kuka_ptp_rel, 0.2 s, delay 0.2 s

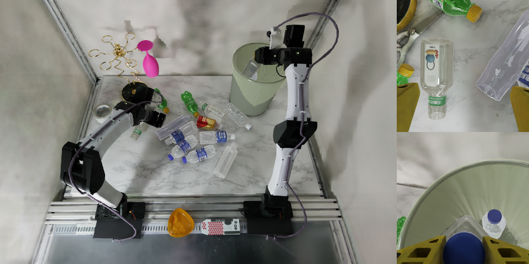R joints -3 127 150 -62 -22 -5, 566 -280 337, 73 33 -59, 28 -94 -18, 29. L joints -19 91 71 -39 -8 8, 384 191 156, 52 -6 -85, -38 -91 -17, 82. Camera -166 -6 965, 50 -1 -87, -1 -100 1

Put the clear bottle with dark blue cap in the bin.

R: PTP_REL {A1 0.89, A2 2.57, A3 1.18, A4 -0.19, A5 1.49, A6 -0.48}
R: GRIP(21.7)
L: PTP_REL {A1 1.50, A2 3.45, A3 4.01, A4 -3.22, A5 0.28, A6 0.81}
L: GRIP(82.4)
